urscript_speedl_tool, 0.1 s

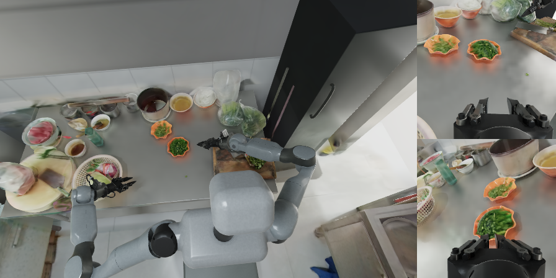R -94 1249 655, -78 57 27, 54 39 74, 14. L -480 1237 412, 56 64 52, 74 -11 -66, 36. Camera 1430, -2 87 48, 100 2 0

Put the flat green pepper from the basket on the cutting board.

speedl(in_tool([-0.069, 0.024, -0.127, 0.00, 0.00, 0.00]), a=5) # right
rq_move(214) # right
speedl(in_tool([-0.063, -0.102, -0.076, -0.22, -0.20, 0.40]), a=5) # left
rq_move(153) # left
